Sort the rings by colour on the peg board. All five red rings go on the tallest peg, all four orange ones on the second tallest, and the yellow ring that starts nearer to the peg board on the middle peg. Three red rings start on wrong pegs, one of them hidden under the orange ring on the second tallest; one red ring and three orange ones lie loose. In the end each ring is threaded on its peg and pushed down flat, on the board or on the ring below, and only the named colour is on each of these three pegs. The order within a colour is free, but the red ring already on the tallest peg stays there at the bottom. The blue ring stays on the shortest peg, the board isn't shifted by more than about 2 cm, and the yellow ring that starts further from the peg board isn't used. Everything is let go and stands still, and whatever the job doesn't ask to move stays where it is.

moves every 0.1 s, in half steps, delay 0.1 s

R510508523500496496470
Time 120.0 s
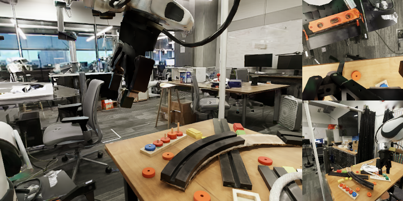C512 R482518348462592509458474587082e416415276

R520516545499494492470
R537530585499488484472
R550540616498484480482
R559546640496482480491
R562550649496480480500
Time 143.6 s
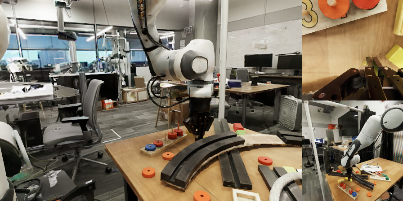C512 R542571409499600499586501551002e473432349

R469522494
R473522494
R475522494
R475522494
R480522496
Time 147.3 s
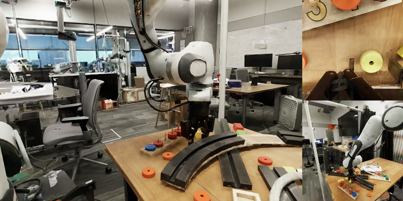C512 R541573405499600499586501551054e473431348

R502496502
R502496502
R502496502
R502496502
hold
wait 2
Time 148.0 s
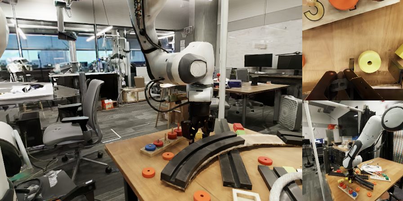C512 R541573405499600500586501551054e474431348

hold
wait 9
R498500498498500502460
R498500498498500502460
R500500500500500500460
R500500500500500500460
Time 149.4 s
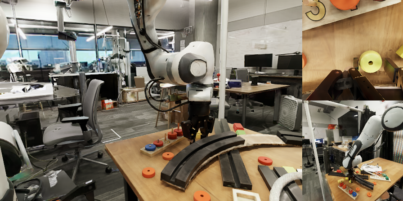C512 R541573405499600499586502551039e473431348

R500500500500500500465
R500500500500500500465
R500500500500500500465
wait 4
R500490498
R498482496
R498468496
R496454496
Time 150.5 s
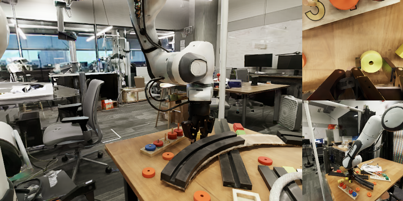C512 R541572405499600499586502551035e473431347

R496430496
R494412496
R490408497498494500490
R484412495498488500490
R477432494498464498490
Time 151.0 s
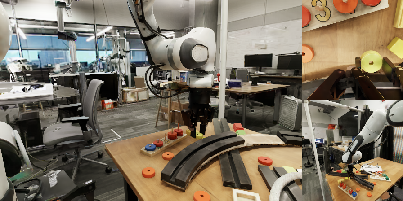C512 R541561406497600500586502552035e470426344

R475450492498444496490
R469468490496428496490
R461480491496422496490
R457486493498418498490
R455490494498418498490
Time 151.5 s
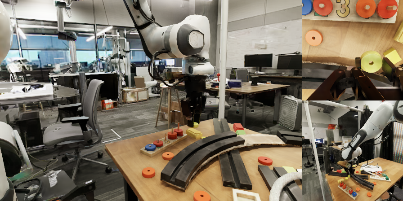C512 R536553408498600499562502578035e467422339

R459490493500418498490
R461492491500418496490
R463492493502416496490
R465492495502416494490
R466494497504416494490
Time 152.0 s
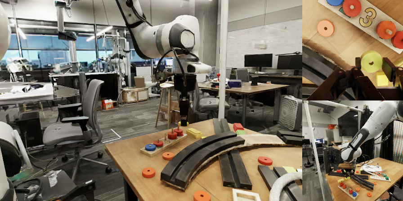C512 R528553410497600497515503599035e465420337

R468494497504416494490
R468494499505416494490
R468494499505416494490
R468496499505416494490
R468496499505416494490
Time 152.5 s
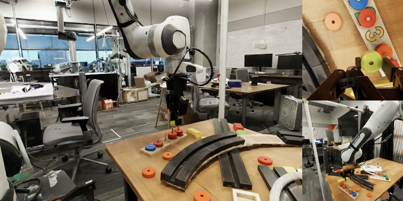C512 R521553411497600497464501593035e464419336

R468500499505426492490
R468504501505434492490
R470520500503456492490
R474536500503474492490
R486544497503486492490
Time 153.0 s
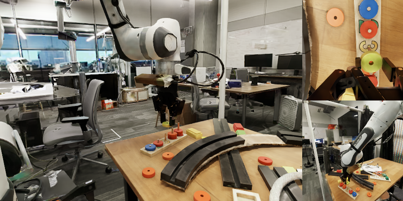C512 R514555413498600498431500572035e463418335

R496550496504492494490
R504540498504494494490
R506526502504494494490
R508514503504496494490
R508506503504496494490
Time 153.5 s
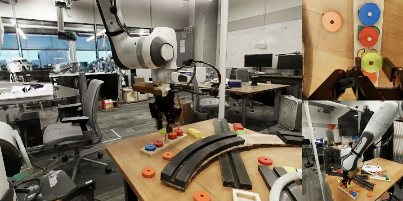C512 R511561412498600498429500570035e464420337

R508502503504496494490
R508502503504496494490
R506502502504498494490
R502504500
R500504498
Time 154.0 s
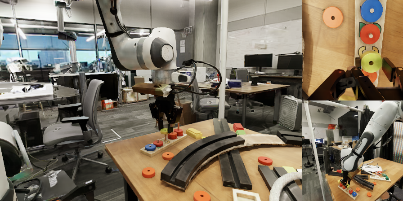C512 R513561413500600499427501568035e464420337

hold
hold
hold
hold
R498498502
